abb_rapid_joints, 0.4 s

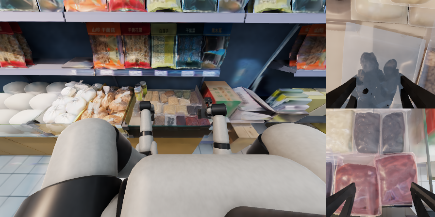R joints 13 4 3 -135 -25 85 -28, 512 -243 124, 58 -1 -81, -1 -100 0, 75. L joints 6 -11 1 -109 -16 86 -4, 524 178 47, 34 4 -94, 11 -99 0, 52. Torso joints 708. Base. Camera 65 61 647, 70 0 -72, 0 -100 0
T_ROB_R: MoveAbsJ [13.4,4.5,2.9,-134.7,-25.2,84.6,-28.1], vmax, fine, tool0;
T_ROB_R: g_MoveTo 75.2;
T_ROB_L: MoveAbsJ [6.3,-11.0,1.5,-109.5,-16.3,85.9,-3.8], vmax, fine, tool0;
T_ROB_L: g_MoveTo 51.6;
Set_torso [708.5];
Set_base [0.0,0.0,0.0];

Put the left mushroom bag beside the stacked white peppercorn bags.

T_ROB_R: g_MoveTo 74.6;
T_ROB_L: MoveAbsJ [7.3,-15.8,1.2,-107.5,-17.5,83.7,-1.3], vmax, fine, tool0;
T_ROB_L: g_MoveTo 48.9;
